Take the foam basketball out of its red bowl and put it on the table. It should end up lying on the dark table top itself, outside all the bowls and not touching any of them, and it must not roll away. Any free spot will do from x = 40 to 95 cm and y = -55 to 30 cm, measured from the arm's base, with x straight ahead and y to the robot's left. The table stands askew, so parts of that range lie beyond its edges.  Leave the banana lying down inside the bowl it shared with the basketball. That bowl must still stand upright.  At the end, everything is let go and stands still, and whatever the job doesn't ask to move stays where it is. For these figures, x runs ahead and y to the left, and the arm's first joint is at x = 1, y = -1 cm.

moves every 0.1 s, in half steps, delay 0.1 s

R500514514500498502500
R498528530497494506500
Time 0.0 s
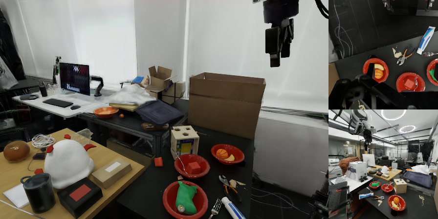C521 R585514371530595504430525433088e656429293

R499556560497492508500
R500580585497490510500
R501606607497488510500
R501620621497488510500
R501630627497486508500
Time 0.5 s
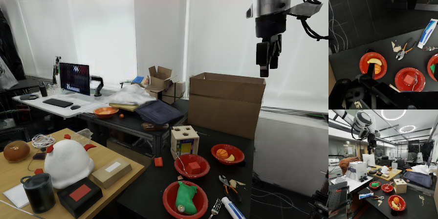C521 R584526382524597504431520430088e652429299

R501634629497486508500
R499636627497486508500
R497634627497486508500
R493634626499486506500
R491634628499486508500
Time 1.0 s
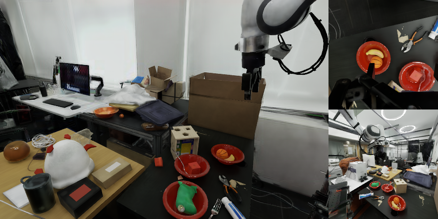C521 R585551403518598503435514426088e641432318

R489640624497486508490
R489644622497486508490
R486650617497488510492
R484654613497488512500
R485660605497488512500
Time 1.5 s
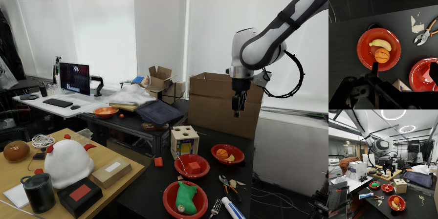C521 R586578422513599503440510421078e630443339

R486662601497488512500
R483668591497488512500
R480672582497488512500
R480662568496488514500
R479650556496490514500
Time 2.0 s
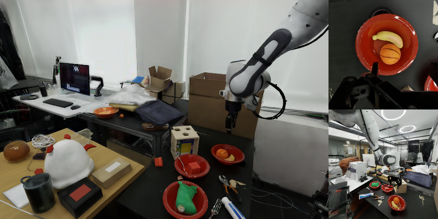C521 R586608436508600501444505417078e623463359

R481624544498490514500
R482600536498490514500
R483568528501492512500
R483544524501494510500
R485522520501496508500
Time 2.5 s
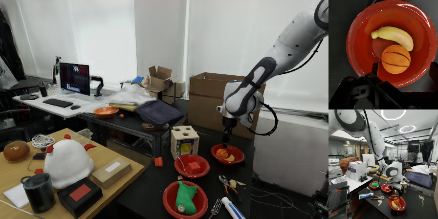C521 R586629440503600499448501414078e623480369

R486508516501498506500
R486500514
R489500511
R491500509
R493502509
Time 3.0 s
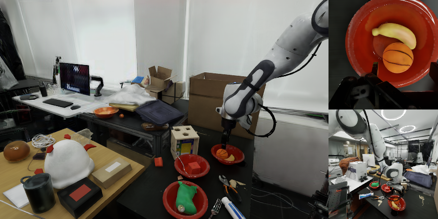C521 R585631441502600499449501414078e623482370

R493502507
R495502505
R498502504
hold
hold
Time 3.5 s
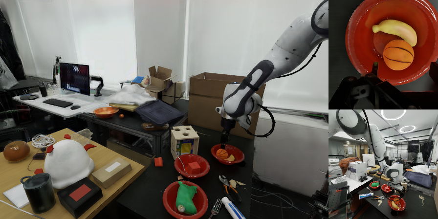C521 R584631442500600500449500414078e623483371

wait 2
R500522504
R497544510
R497564510
R499578510
R499576508
R501570506
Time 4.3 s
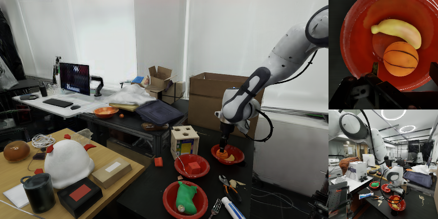C521 R583638442500600499449499414078e623488372

R501552506
R501536506
R501518508
R501506508
R503500506
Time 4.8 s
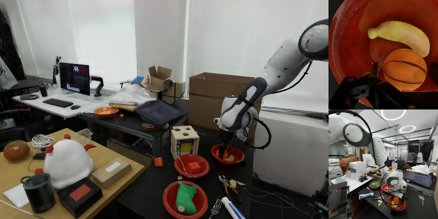C521 R583648442500600499449499414078e622497374

R503498504
R504500502
R504500502
R504500500
R504500500
R504500500
R504500500
hold
R502498498500498498460
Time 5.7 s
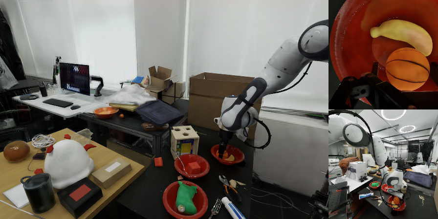C521 R583648443500600500449499414078e622497374

R500498498500498498460
R500498498500498498460
R500498498500500498460
R500484498498500500460
R500472498498500500460
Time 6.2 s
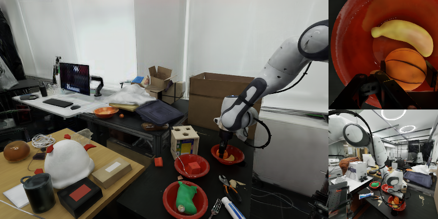C521 R583648443500600500450500413057e622497374

R502438500498500500460
R506404501498500500460
R519386506
R536380506
R547402508
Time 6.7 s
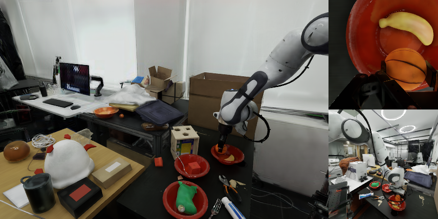C521 R583638447500600502450502413056e622492373

R556426507
R543456495494500499490
R528476485
R513486477
R505488474
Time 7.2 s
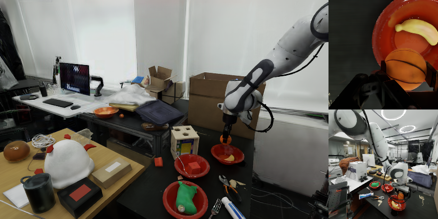C521 R589629452501600502450502414056e626485373

R505486478
R502484482
R503484488
R503488492
R504494497
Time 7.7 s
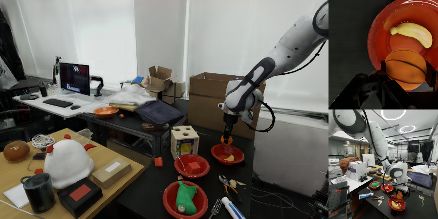C521 R589627449501600500450500413056e627483372

hold
R500504502
R498506502
R496504503
R498504504
R498504504
R498504504
R498504504
R498504504
R514502520504500502490
R530498536508500503490
R557496561512500503490
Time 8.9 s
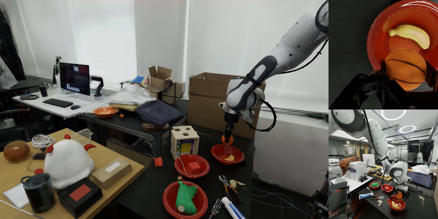C521 R590626448501600499450499413056e628482372

R578492584516500504490
R593496600516500504490
R596504606518500504490
R590526606518500504490
R580548602518500504490
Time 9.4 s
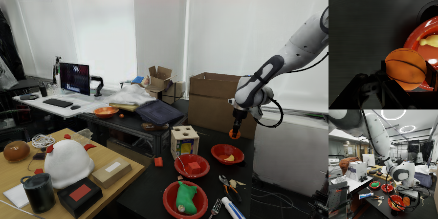C521 R607624462499600506450505414056e636483375

R558586586518500504490
R538614571518500504490
R516618552518498504490
R501610538518498504490
R494584534516498504490
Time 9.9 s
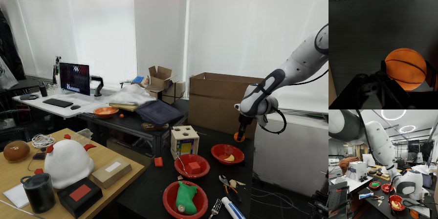C521 R618638472498599513449510415056e641496379

R494560530512500501490
R496536530508500501490
R497522528508500501490
R497514526508498501490
R498512520506498501490
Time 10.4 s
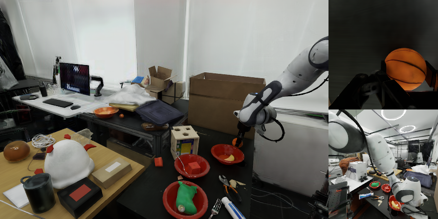C521 R618647473496599516449512415056e641506381

R498512518506498501532
R498514516506500501532
R498512516506500501532
R498510516506500501524
R499494512506500501515
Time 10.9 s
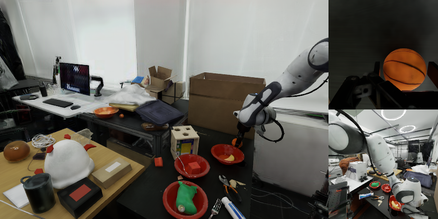C521 R618648474496599516449512415078e641507381

R499478510506500501505
R500442498
R504408486
R505376472
R509356461
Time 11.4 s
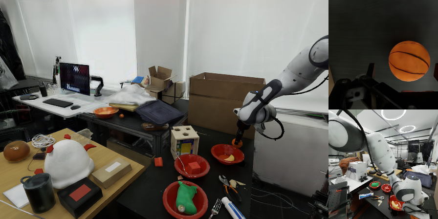C521 R617643476496598520449515415088e641503380

R510370453
R512390449
R512432449494502499500
R509462455494502499500
R509484463494502499500
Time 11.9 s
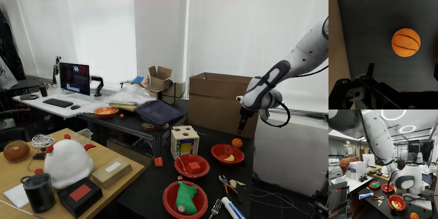C521 R617624475496598521450516415088e642486377

R506492470494502499500
R505492476
R504490480
R504488482
R503490488
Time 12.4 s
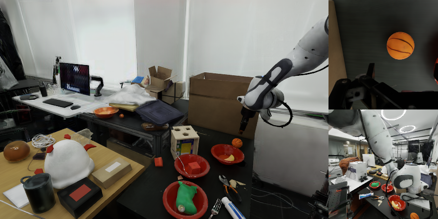C521 R618623472496598520451515414088e643483376

R503492492
R500496496
hold
hold
R500504502
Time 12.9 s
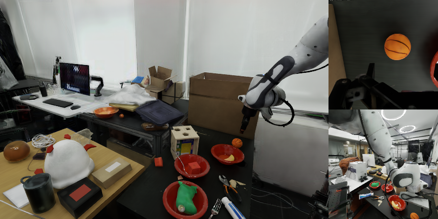C521 R618621470496598518450514415088e643481375

R500504504
R500504504
R500504504
R500504504
R500504504
R500504504
R500504504
R500504504
R500504504
R500504504
R500504504
R500502504
R499502506
R499500506
R499500506
hold
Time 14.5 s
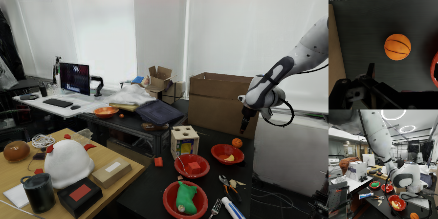C521 R618622470496598518450514415088e643482376

done
